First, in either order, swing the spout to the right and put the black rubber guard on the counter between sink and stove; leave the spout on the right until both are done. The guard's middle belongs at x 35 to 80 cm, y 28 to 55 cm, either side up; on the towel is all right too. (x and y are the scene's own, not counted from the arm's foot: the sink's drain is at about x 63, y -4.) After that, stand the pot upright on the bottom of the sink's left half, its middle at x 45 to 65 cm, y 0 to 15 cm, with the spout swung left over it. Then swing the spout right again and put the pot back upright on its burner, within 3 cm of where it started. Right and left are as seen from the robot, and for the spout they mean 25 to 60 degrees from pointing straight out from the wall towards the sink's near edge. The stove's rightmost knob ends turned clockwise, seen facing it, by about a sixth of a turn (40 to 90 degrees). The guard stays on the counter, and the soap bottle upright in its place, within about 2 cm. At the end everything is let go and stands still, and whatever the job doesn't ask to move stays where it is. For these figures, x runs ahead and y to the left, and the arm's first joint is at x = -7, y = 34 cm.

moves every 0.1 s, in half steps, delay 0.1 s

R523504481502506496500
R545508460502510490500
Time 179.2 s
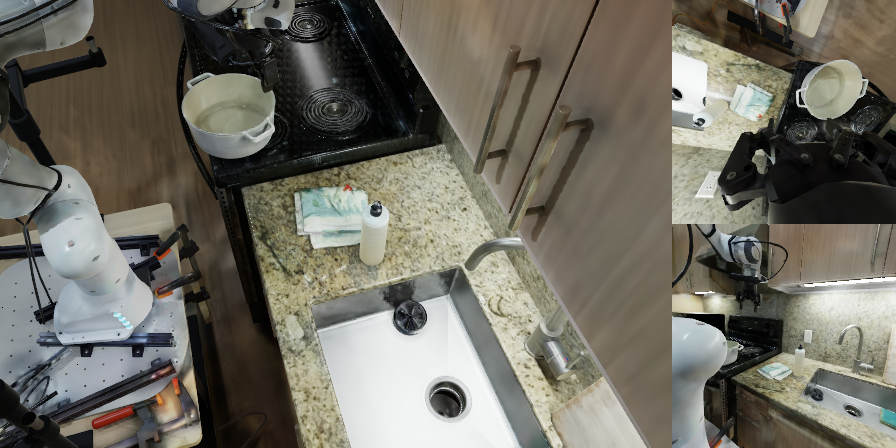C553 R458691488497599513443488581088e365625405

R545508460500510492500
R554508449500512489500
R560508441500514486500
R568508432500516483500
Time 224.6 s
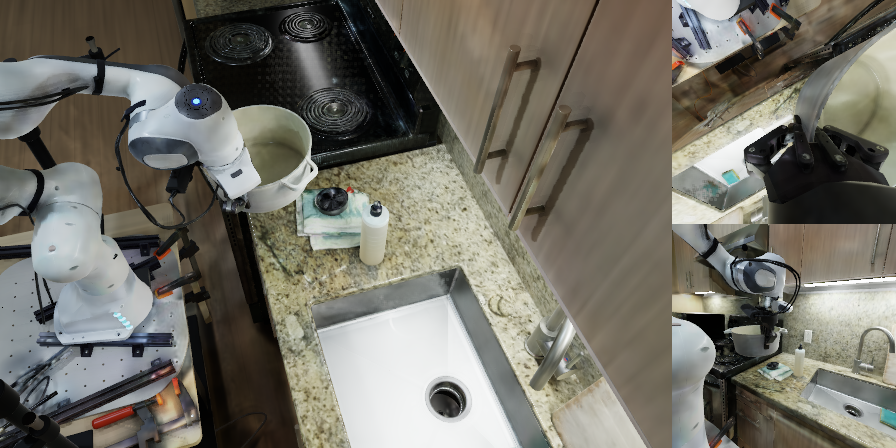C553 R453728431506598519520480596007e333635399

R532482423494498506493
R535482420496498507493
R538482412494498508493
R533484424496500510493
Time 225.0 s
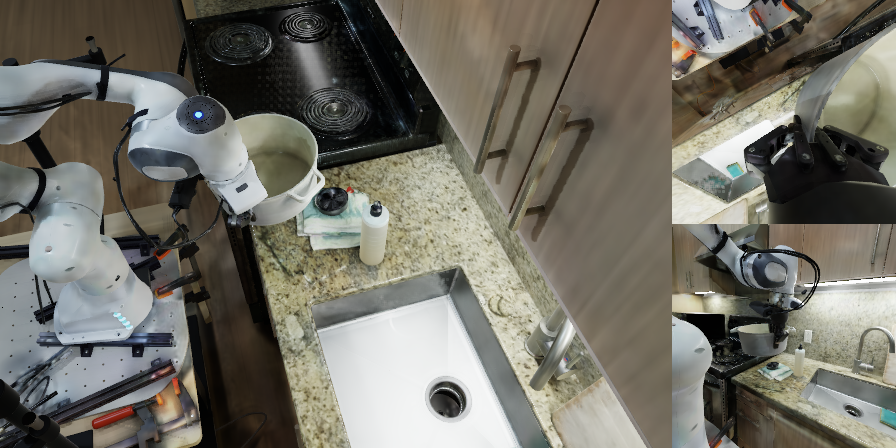C553 R457725420507598519518480596007e335634400

R533484422496500510493
R536484419496498510493
R539484410494498508493
R532488426494498508493
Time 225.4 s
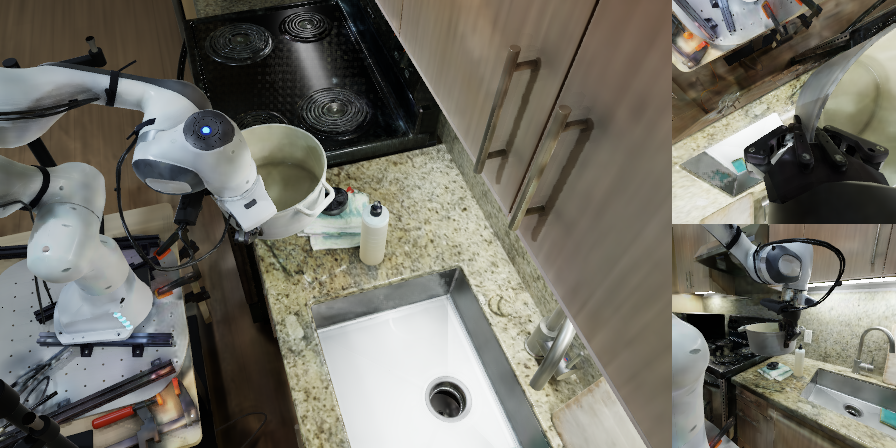C553 R462722409507598519518480596007e340632400

R533488424496498510493
R535490423496496510493
R540488415496496510493
R534492429496498510493
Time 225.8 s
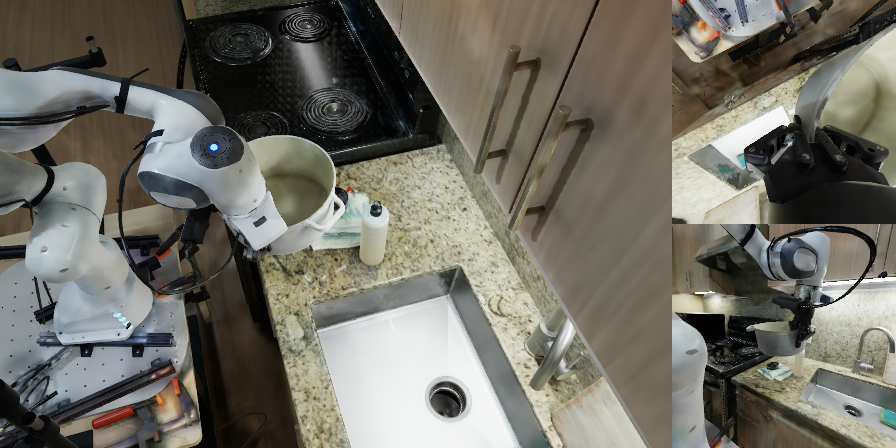C553 R467720398507598519516480597007e345629400

R539494427496498510493
R543496426497496511493
R547496419497496511493
R539498433497496511493
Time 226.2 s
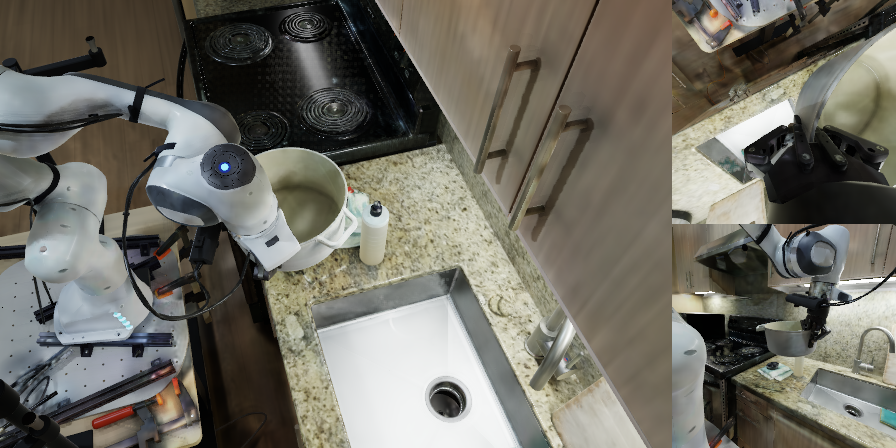C553 R473718388508598519515480597007e353627399

R546502435497496511493
R550506436497496511493
R557508432497494511493
R548508449498496513493
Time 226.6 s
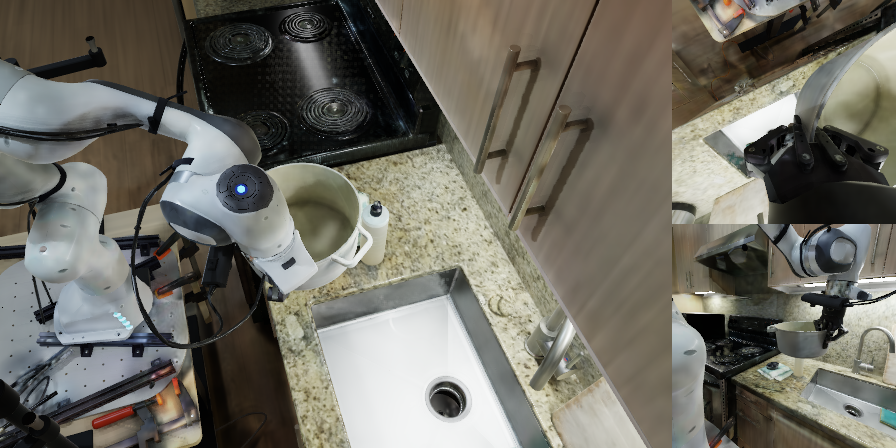C553 R480718377507598517514482597007e362625399

R555514453500496511493
R562518458503496511493
R570520455503494511493
R560518465503496511493
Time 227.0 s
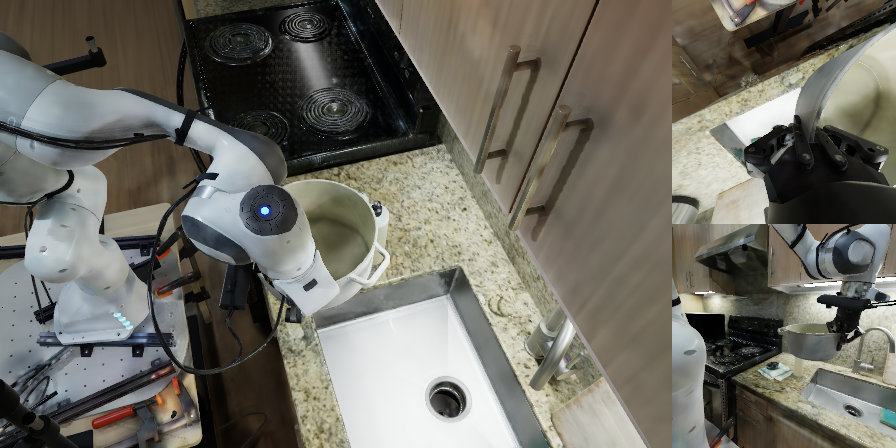C553 R488719367507598516512483598007e373625398

R567526469503494511493
R571532474503494511493
R580538474503494511493
R564534480503494511493
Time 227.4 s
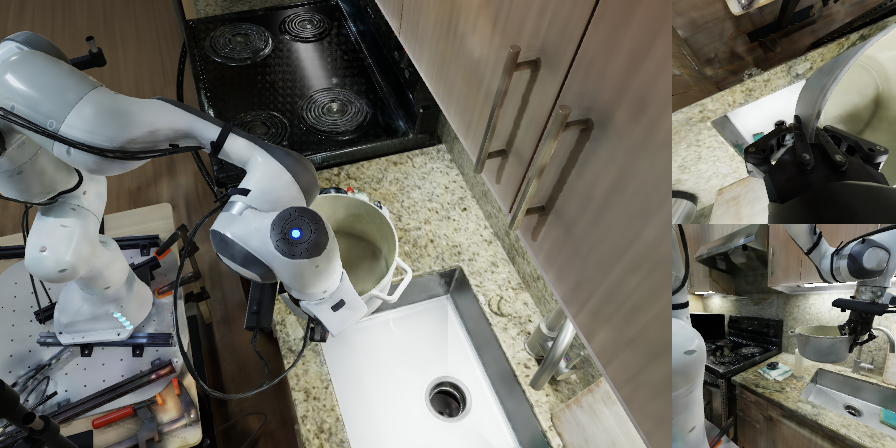C553 R496721361507599516510483598007e385625398

R568540485504494513493
R570546489504494513493
R578552489505494511493
R562546493505496511493
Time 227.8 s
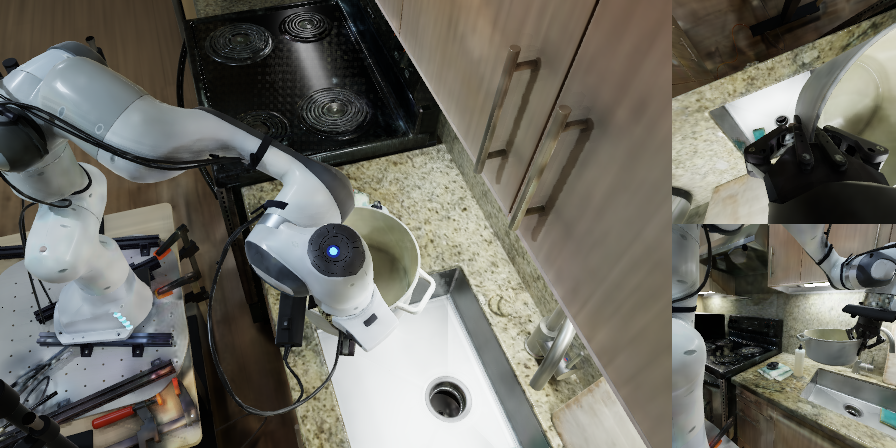C553 R507724356506599515508484598007e398628398

R564552492505496511493
R565556493505494511493
R574560493505494511493
R559554499505496511493
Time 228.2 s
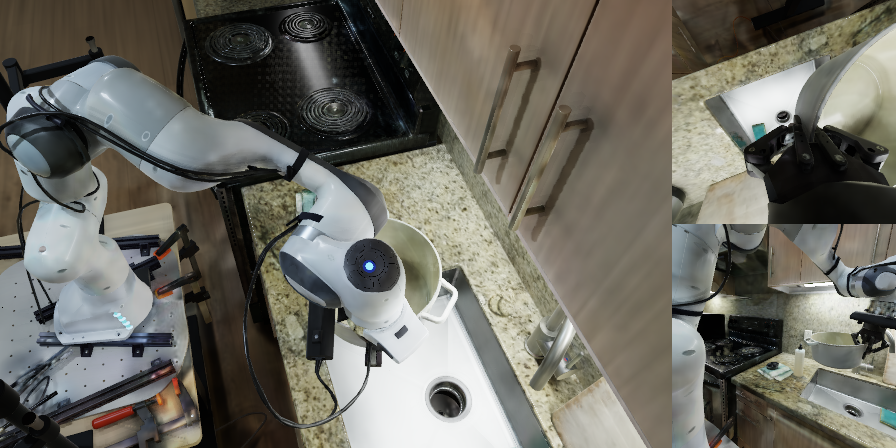C553 R519730353506599515505485599007e412634398

R559562499505496511493
R561570500507496513493
R564578500508496512493
R550570500508496512493
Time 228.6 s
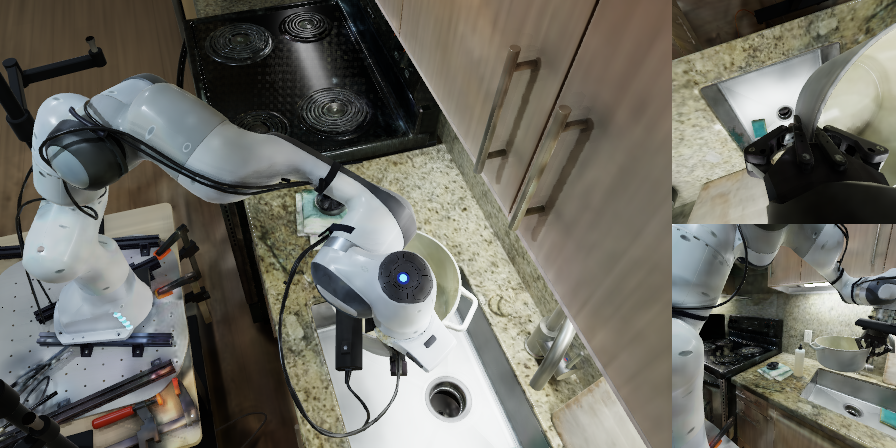C553 R529736352505599514503486599007e422641398

R544582500508498512493
R540590501508498512493
R541600502510498510493
R531586504510498510493
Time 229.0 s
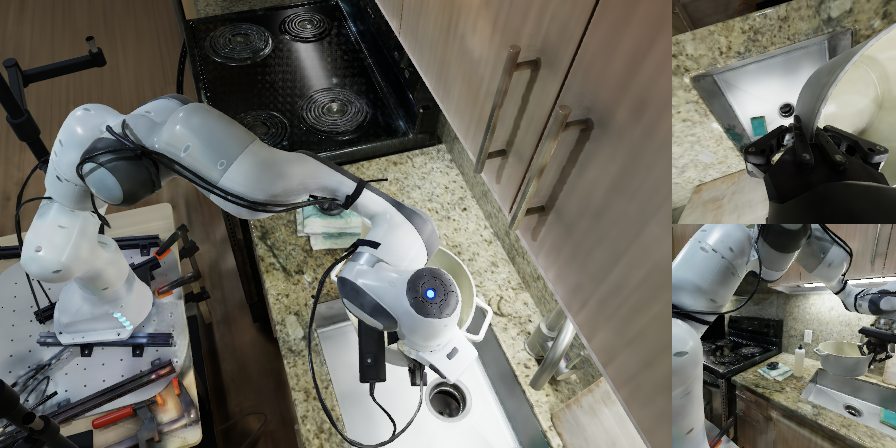C553 R537745350504599513501487599007e431648396

R525594503508498509493
R521602505508500509493
R520612506510500507493
R513598507510500507493
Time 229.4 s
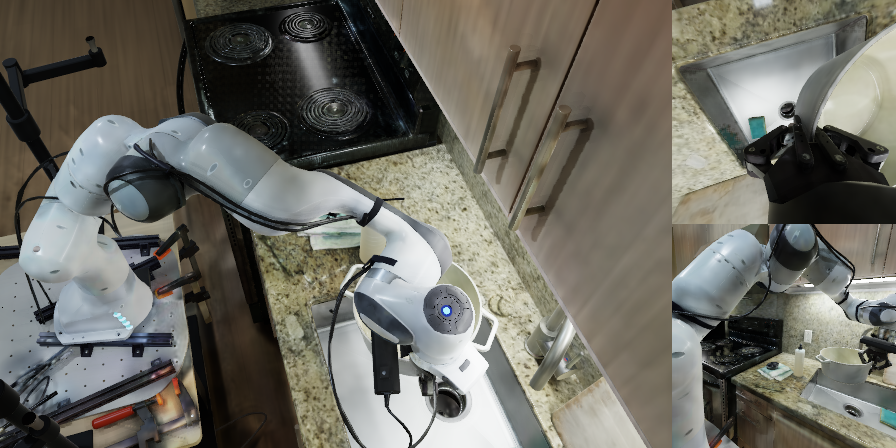C553 R542755349502599514499487599007e437656394

R504606507508502506493
R500610508508502506493
R494618511508502506493
R490600512510502507493
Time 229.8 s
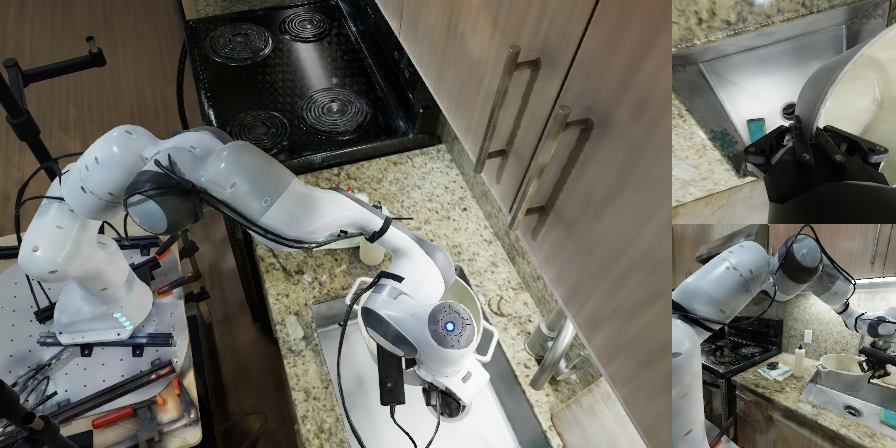C553 R544765349502599513499487599007e441662393

R488606514510502507493
R488608514511502506493
R488618514511504506493
R487602512511504506493
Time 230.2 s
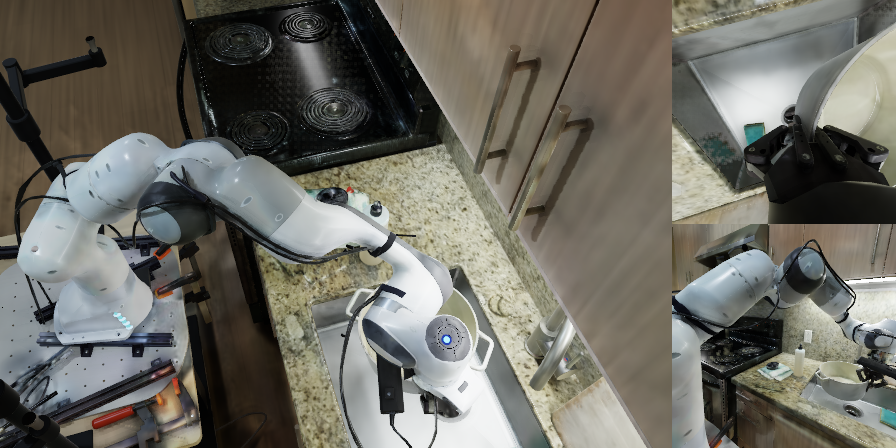C553 R545779349502599513498487599007e445668392

R485608514511502506493
R487612515511502506493
R485612517511502506493
R484616518511504506493
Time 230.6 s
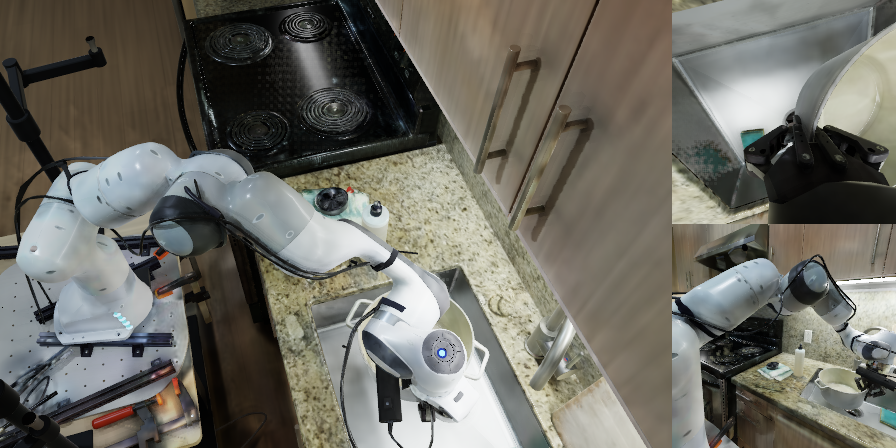C553 R545789349502599513498487599007e447673391

R484616518511504506493
R483590517511502506493
R483584517511502506493
R483578517511502506493
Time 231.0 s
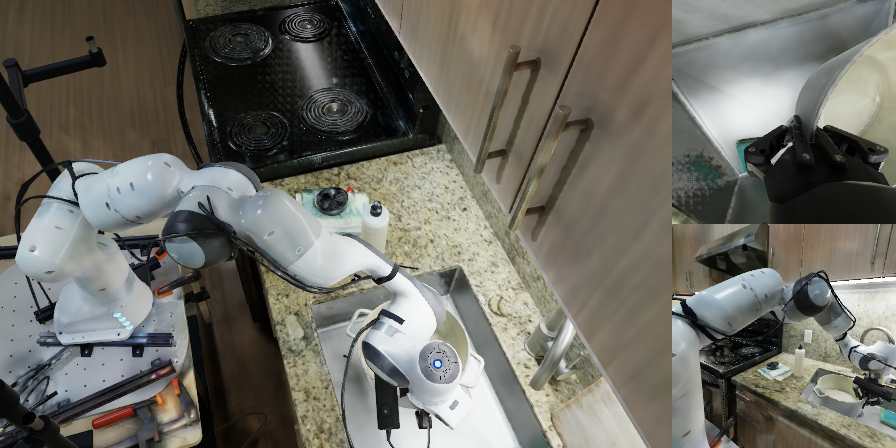C553 R545802349502599512498488599007e450681390

R484568518514504506493
R481568518514504506493
R481566518513504507493
R480564516511504506493
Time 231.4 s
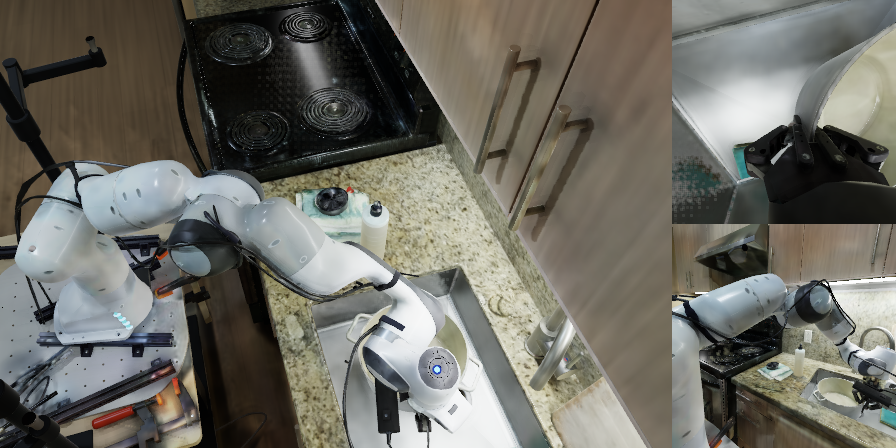C553 R546808349502599512498488599007e451685389

R478558518511504506493
R477556519511504506493
R477554519514504506493
R477554519514504506493
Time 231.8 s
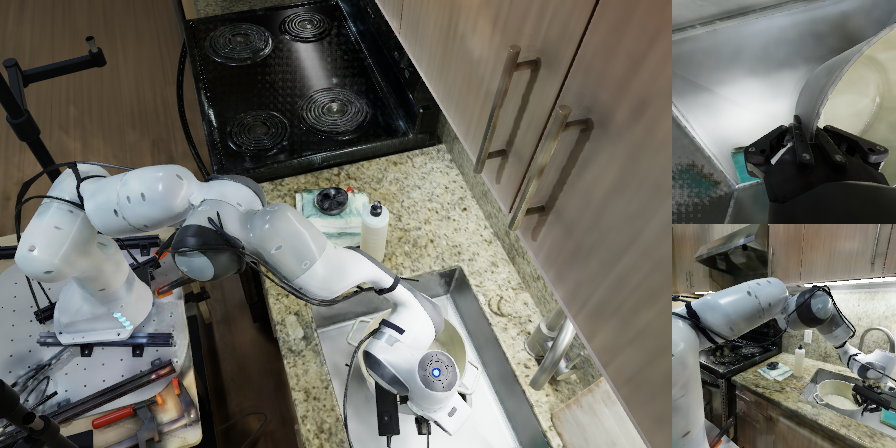C553 R546811348502599512498488599007e452688389

R477556519514504506493
R477554519513504507493
R475548521513504507493
R475542521511504506493
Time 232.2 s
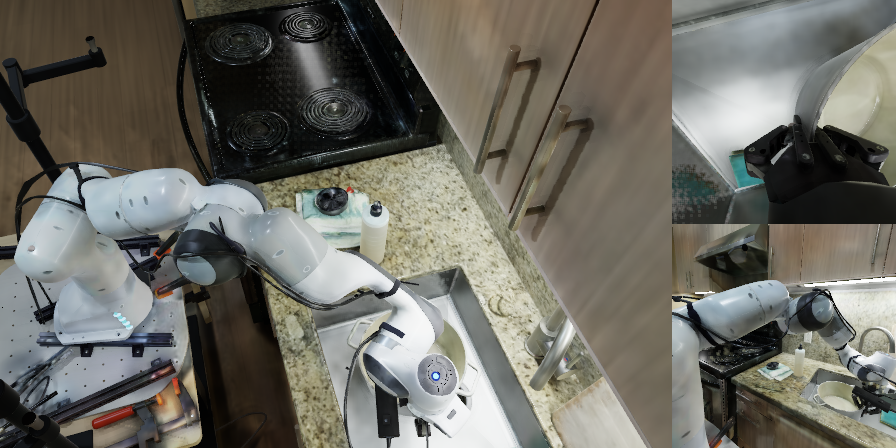C553 R546814348502599512498488599007e452690388

R475538521511504506540
R475536521513504507540
R473536521513504507540
R458548523512502510538
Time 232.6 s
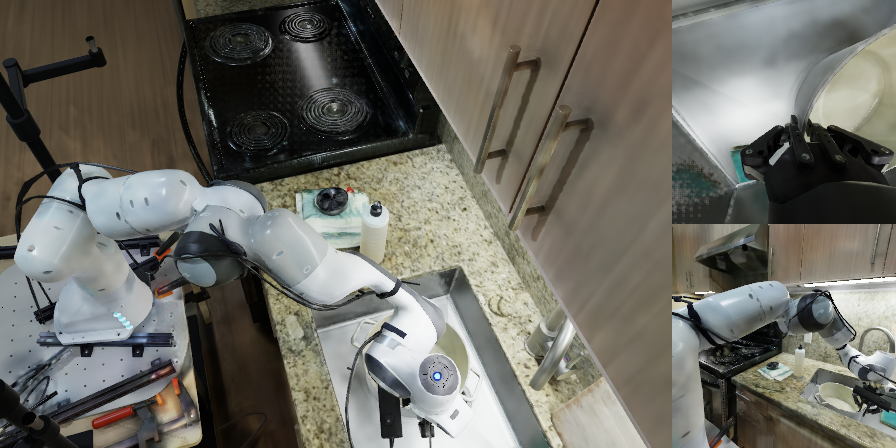C553 R548812348504599513498487599022e452691388

R454556516508502512529
R460552507504502510520
R472538502500500506511
R486520500
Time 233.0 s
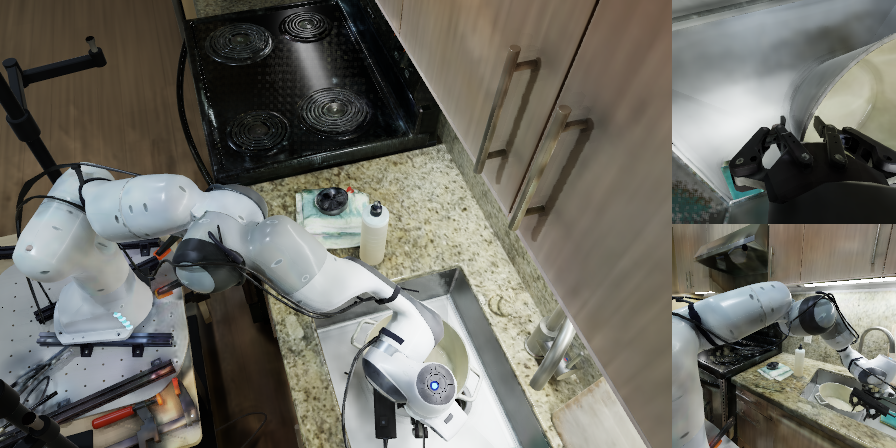C553 R544817351501598519500481598055e452692386

R494508500
R494508500
R494508500
R494508500
R494508500
R494508500
R494508500
R494508500
R494508500
R494508500
R494508500
R494508500
R494508500
R494508500
R494508500
R494476494
R493446490
R493400481
R492356474
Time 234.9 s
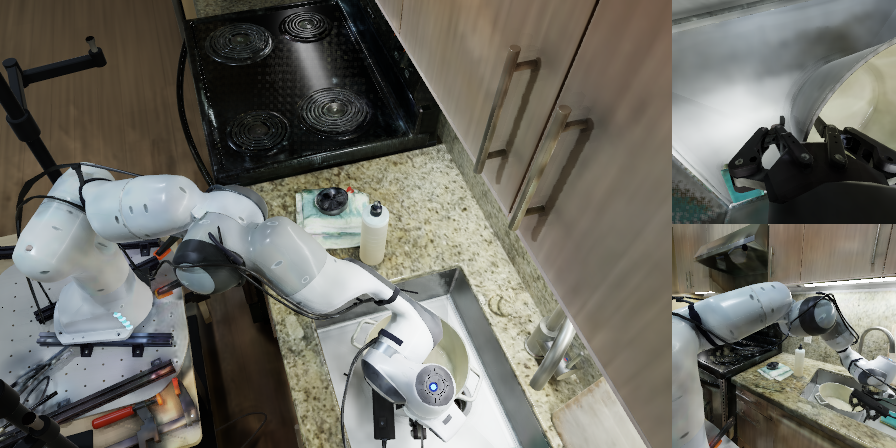C553 R544816350501598518500482598056e451691386

R499330467496496496507
R507320466495494489507
R519334468491486476505
R528350468488482467500
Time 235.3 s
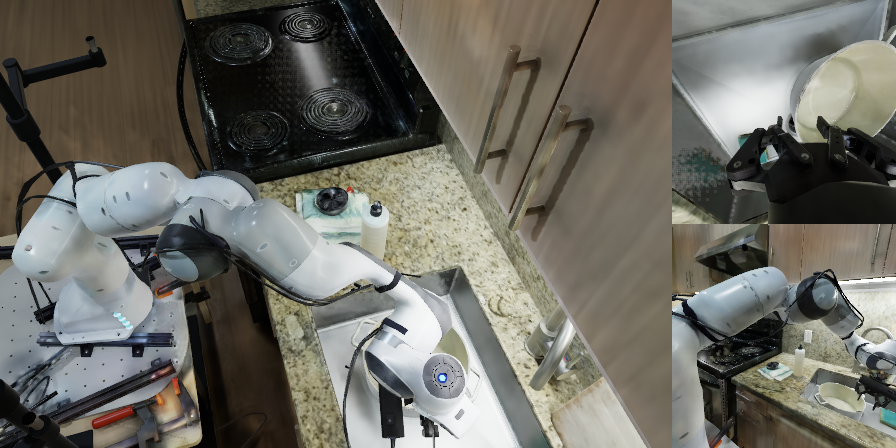C553 R548795345505598517497483599063e448680385

R536364468485478461500
R543374473487478457500
R547374474487476454500
R550374474488476453500
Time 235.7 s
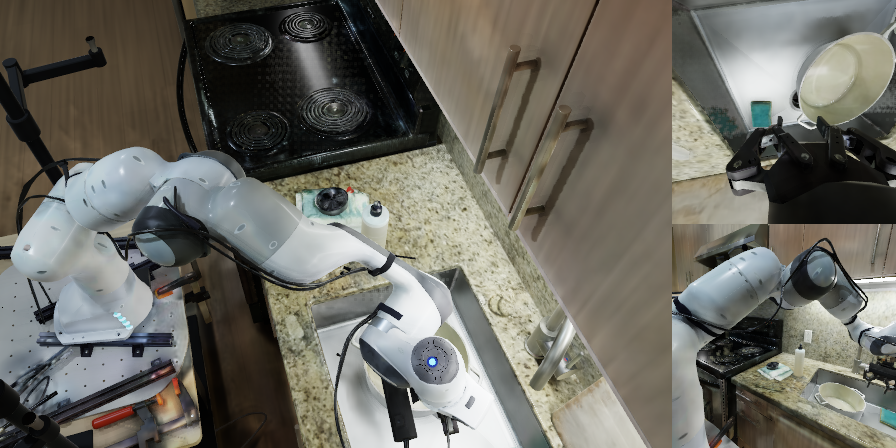C553 R556775340522597511484492598062e443668385

R549372473486476453508
R550370472486476453508
R552370473486478453506
R552370473486478453500
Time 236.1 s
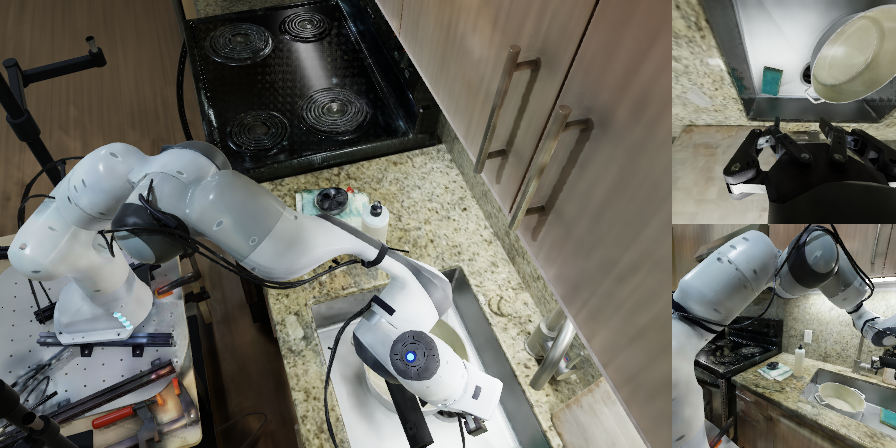C553 R566757335544589510471504596070e438662382

R554370473486478453500
R560370473486476453500
R573378486487480460500
R585388499490484466500
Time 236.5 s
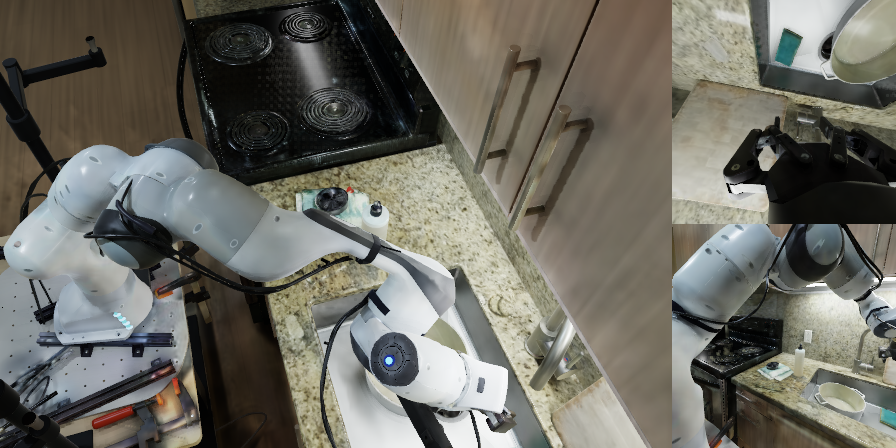C553 R574739331562578511462517591070e435658379

R591410518492490477500
R597432532495494483500
R584460530496498490500
R567474544500506497490
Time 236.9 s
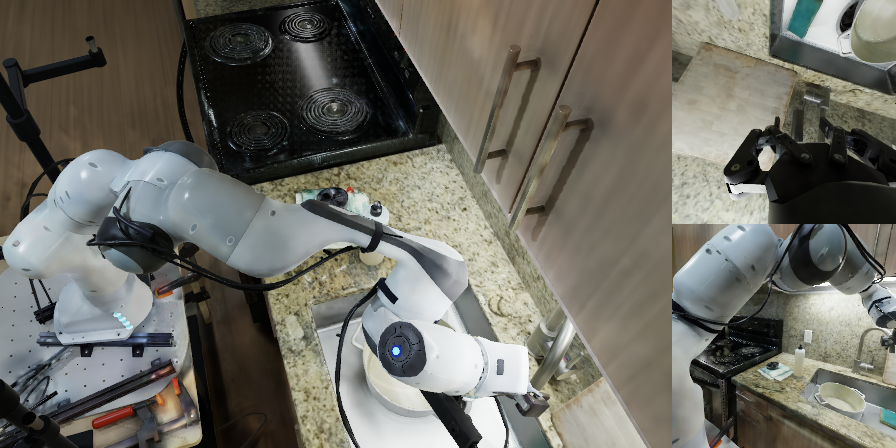C553 R584724334570570512459525588070e435660378

R551476559503512500490
R515482565507520502474
R485484569508526500482
R460490560507528502484
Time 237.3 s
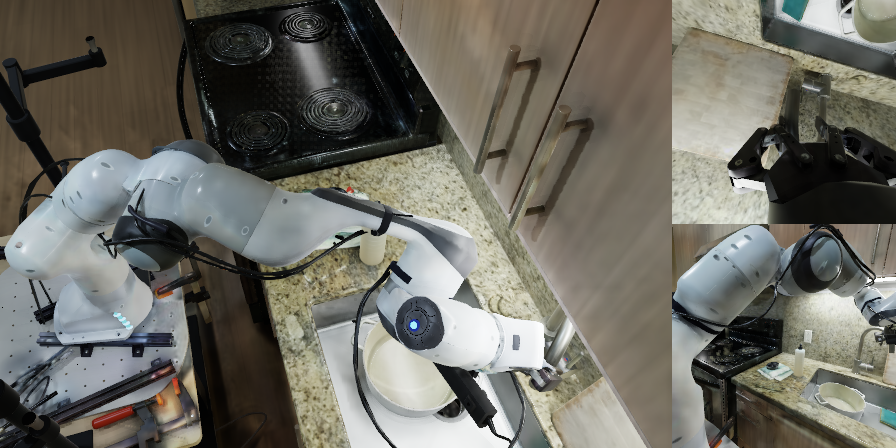C553 R591722342571569512463523590053e438661382

R439494572510530504494
R427492583513532505500
R429492582514530503500
R430492589515532505500
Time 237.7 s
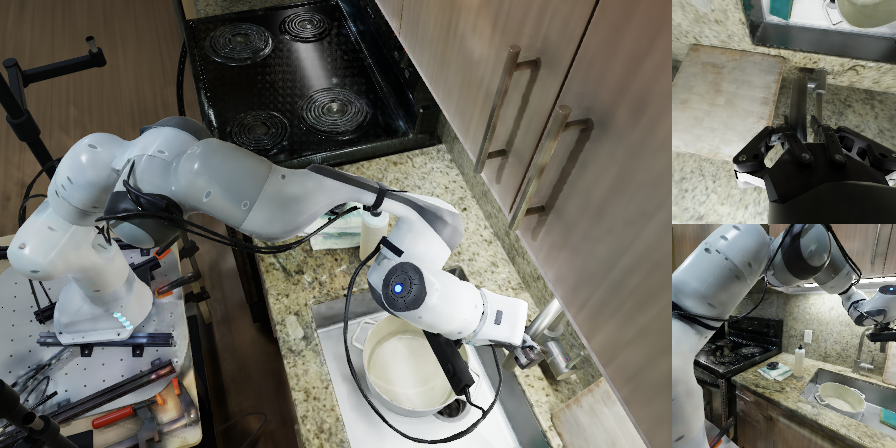C553 R587722351572569505475518595042e435655388

R431492590517534503500
R440492582514532503500
R448492588516532502500
R455492589516534502500
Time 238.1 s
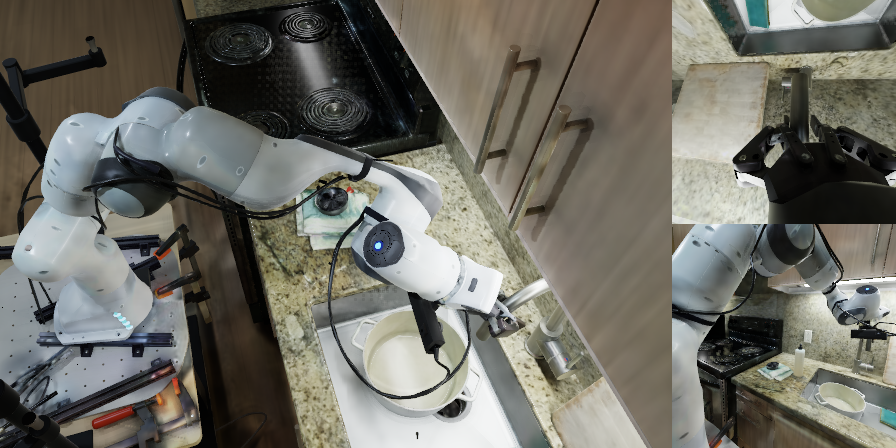C553 R581721364572569501488510599042e430647396

R461492578513532502500
R471490577513532499500
R478490573513532499500
R482490550509524497500
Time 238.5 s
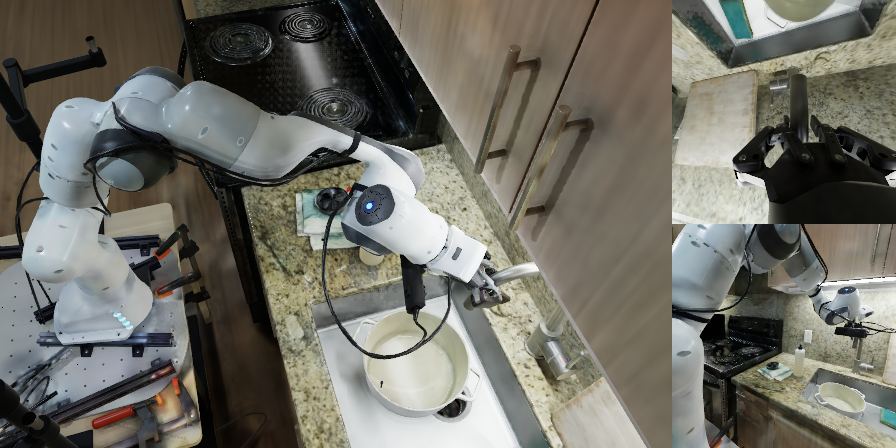C553 R578722377571570496502503600042e427644405

R488488545509522497500
R492486538509522497500
R495484532507520496500
R498486530506516497500
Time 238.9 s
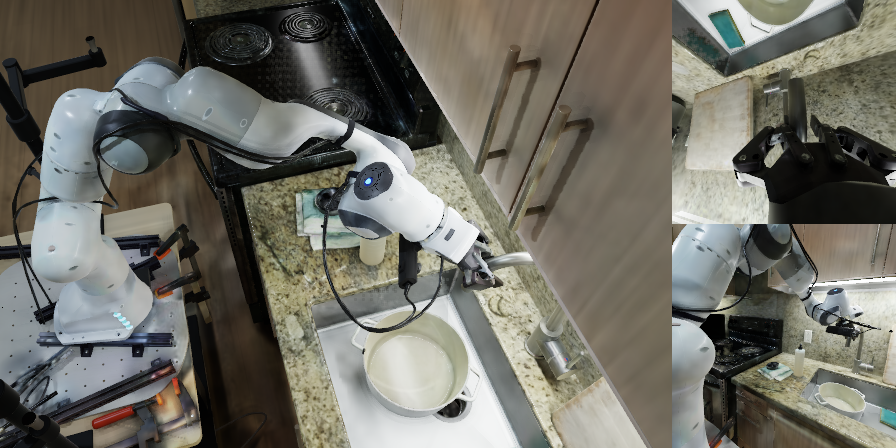C553 R577722385570571493512499599042e427644411

R502488526504514496500
R502490520503514497500
R504490516503514497500
R505490517503512497500
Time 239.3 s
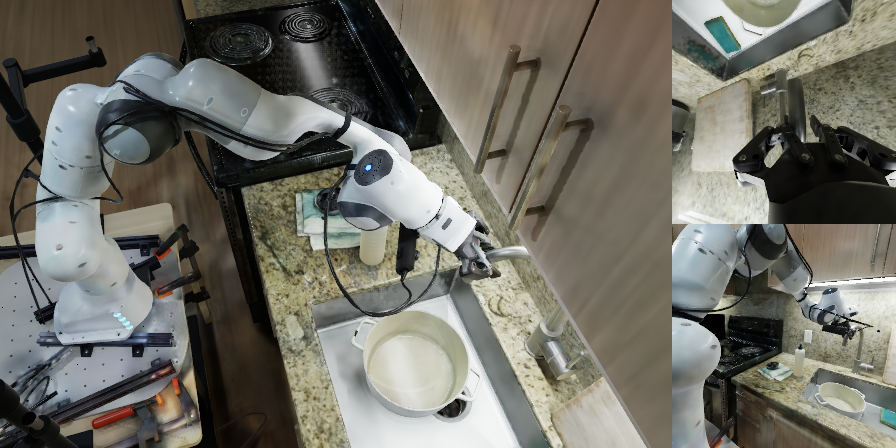C553 R577721389570571491517496598042e426644415

R507490519503510497500
R507490519503510497500
R507490516503510497500
R505490511500508497500
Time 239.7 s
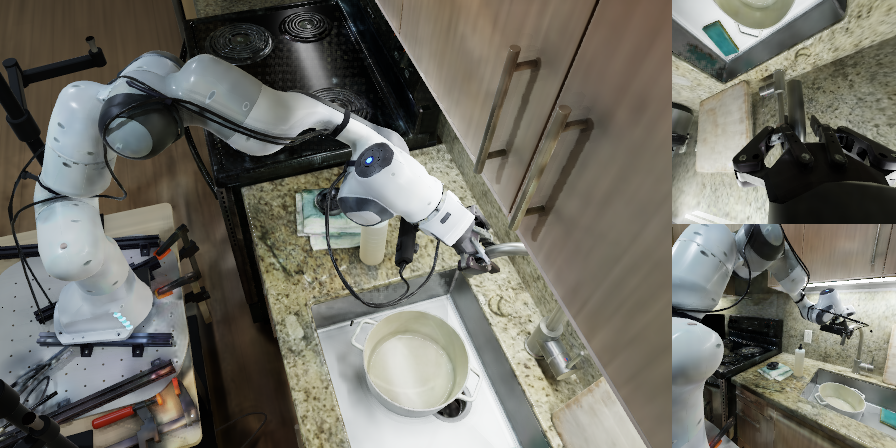C553 R578721392570571489521494598042e426644418

R507490507500506497500
R506490503500504497528
R506490500500504497528
R506488500500504497526
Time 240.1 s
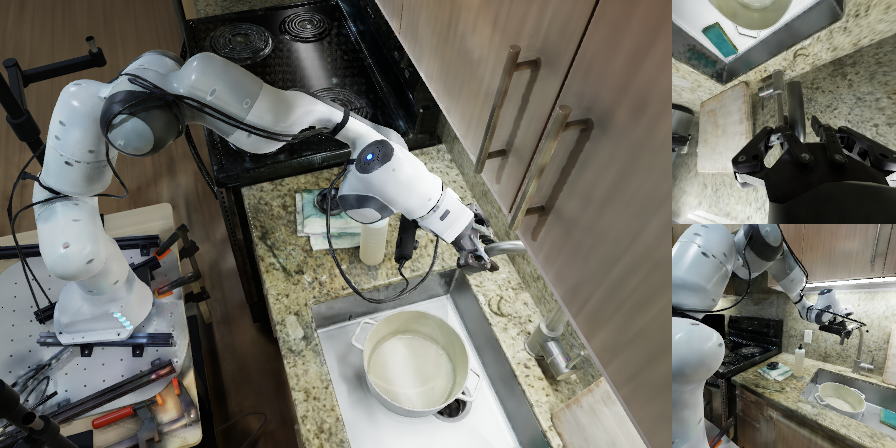C553 R578722393570571489522494597049e426645419

R506488500500504497516
R506488500500504497507
R504492499
R504494499
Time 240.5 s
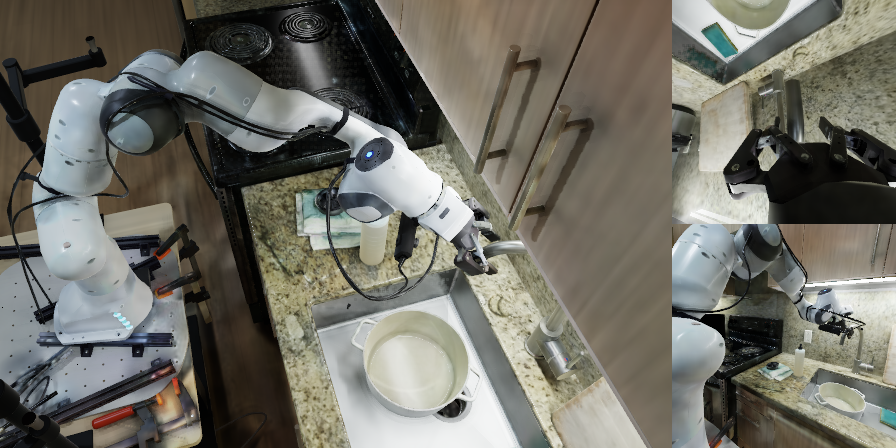C553 R578721393570570488523493597070e426645420

R504498496
R504498496
R503500497
hold
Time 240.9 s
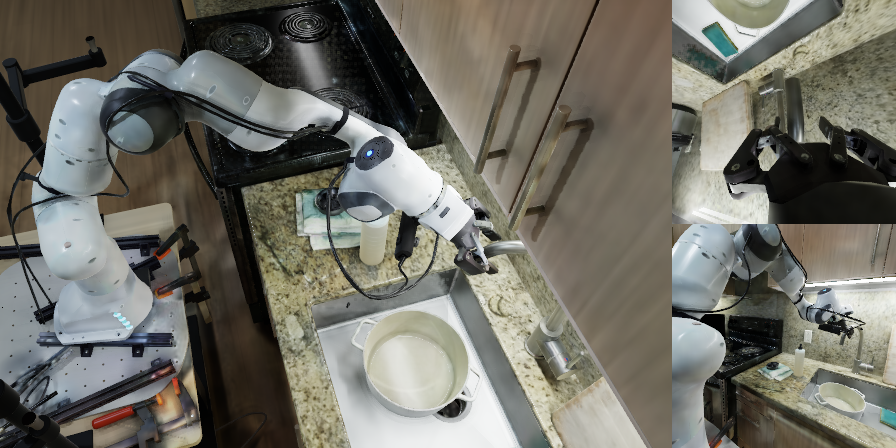C553 R578720393570570487524493597070e426645420

hold
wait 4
R495500472496492501487
R487500443493486501487
R487500443493484501490
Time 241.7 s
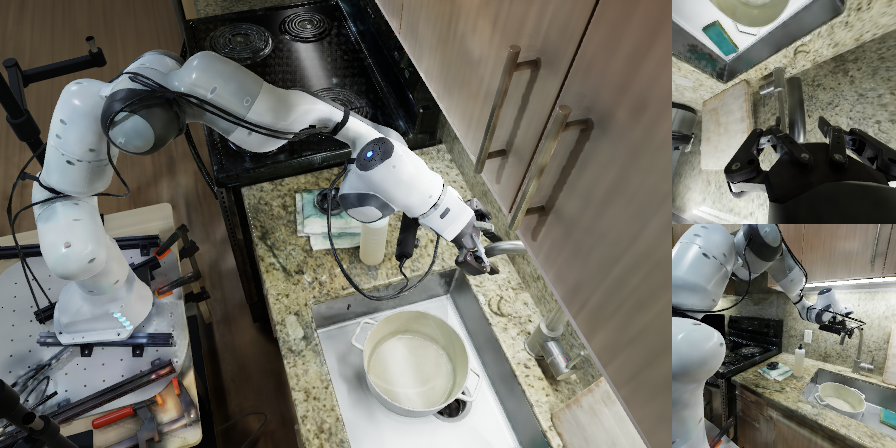C553 R579721391571570487523494597062e427645419

R482494429491480503489
R479488429490476501490
R478484436492474500491
R482484426490470501500
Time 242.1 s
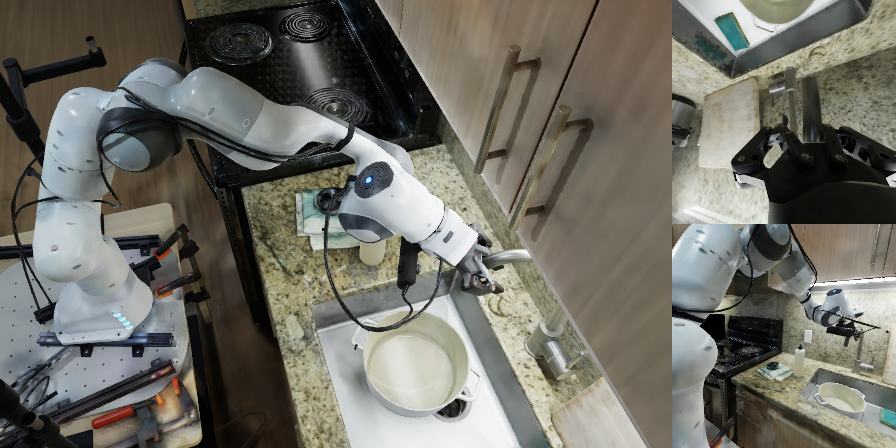C553 R577722380571570489516500599046e428645411

R488484420487468501500
R493486429487468501500
R505486429487466501500
R517488431487462501500
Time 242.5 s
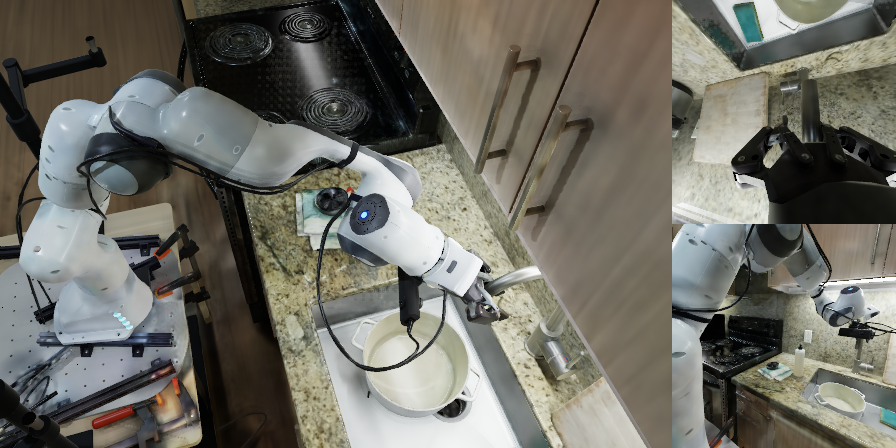C553 R576721366571570493504506600046e427644401

R524490438487464501500
R537492434487464498500
R548494432486464497500
R551494440489466497500
